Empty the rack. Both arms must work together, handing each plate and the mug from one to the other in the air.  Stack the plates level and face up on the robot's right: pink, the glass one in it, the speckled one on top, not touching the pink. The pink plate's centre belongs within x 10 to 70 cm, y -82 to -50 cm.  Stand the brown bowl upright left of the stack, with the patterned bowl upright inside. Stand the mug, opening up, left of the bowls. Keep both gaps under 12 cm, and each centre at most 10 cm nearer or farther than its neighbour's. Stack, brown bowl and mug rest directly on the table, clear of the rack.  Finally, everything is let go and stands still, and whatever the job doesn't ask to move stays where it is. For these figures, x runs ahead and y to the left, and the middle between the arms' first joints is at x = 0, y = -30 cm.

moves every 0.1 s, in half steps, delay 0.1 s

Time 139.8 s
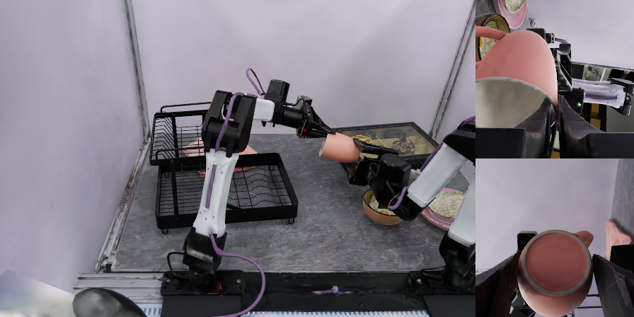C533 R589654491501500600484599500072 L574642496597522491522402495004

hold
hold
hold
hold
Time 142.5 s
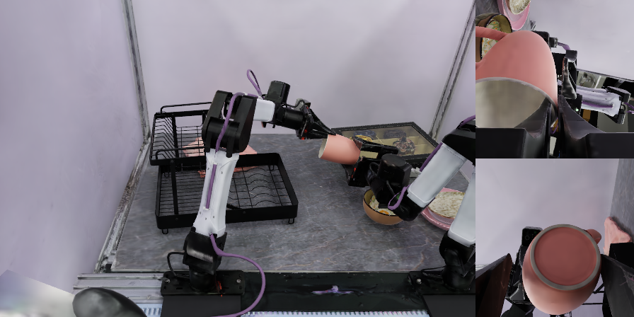C533 R588654491498499600486599501085 L574644496597525493525403503004

R528506484500504504500 L499492498509506496497
R549510466 L499492498509506496497
R575512451492504501500 L500492500506504498497
R594512445485506500500 L498490505507500497497
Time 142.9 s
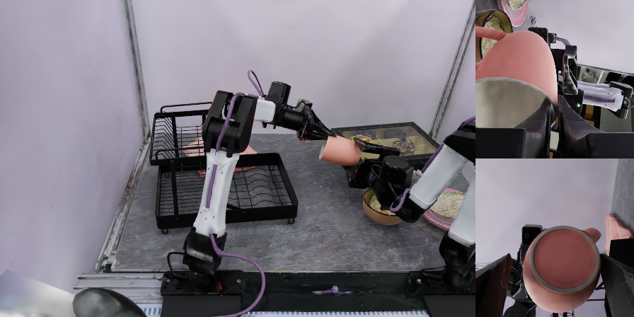C533 R589654489496499600483599500085 L575644494597524489524403501004

R586512457482506499500 L496486515508496499497
R598518475475506498500 L490498522511490506496
R602528489470504496500 L490512522512490512496
R606534489464498496500 L492522512512492517496
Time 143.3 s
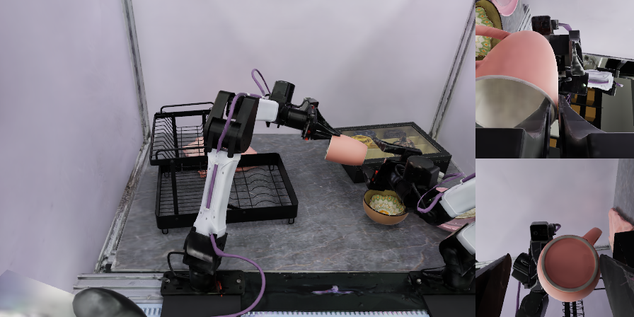C533 R601647482495499600477597500086 L576643493596522486522403497004

R568578491454490485500 L497504493507502510497
R550610496444482481500 L508490473510512509497
R549622497442478481500 L510482463513518510497
R566598491451476486500 L512484456515522511497
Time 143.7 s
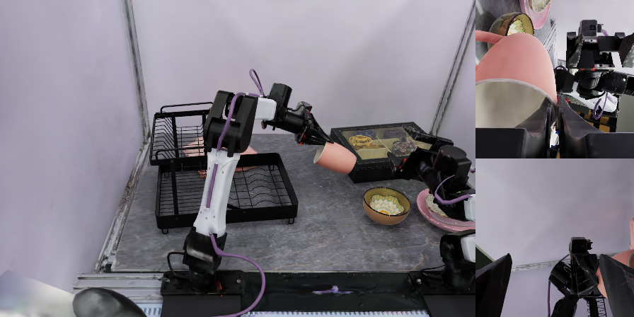C533 R617641481496499600474597500085 L573650496594534492534406493004

R549576488461480491500 L515484454512520508497
R510568487466476493500 L516496441513524514497
R477572488469478494500 L516504436516526522497
R483570492472486495500 L517506432520530526497
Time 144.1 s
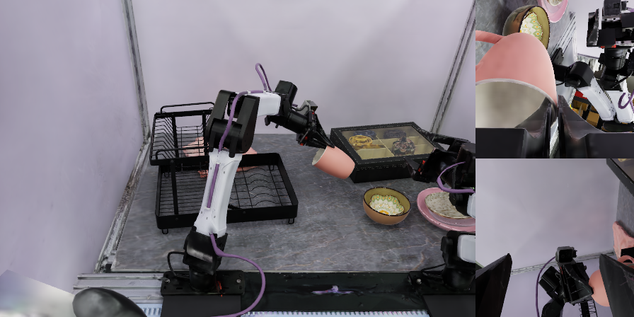C533 R626643481491506599476597492085 L574652492589544490542411483004

R497564497473496494500 L517508428522532530497
R506562499475502493500 L513512425520532533497
R509562501475504493500 L510516426520532533497
R509556501476504495500 L509516429520530533497
